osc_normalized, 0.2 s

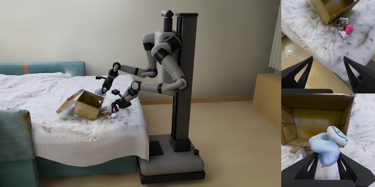R 487 -234 372, 47 -1 -88, -9 -100 -4, 48. L 389 129 366, 42 -45 -79, -73 -68 0, 89. Base. Camera 434 1678 1047, -12 -93 -34, -99 13 0

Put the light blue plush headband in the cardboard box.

[0.231, -0.061, -0.174, -0.021, -0.064, -0.069, 0.06, 0.000, 0.000, 0.000, 0.000, 0.000, 0.000, -0.98, 0.000, 0.000, 0.000]
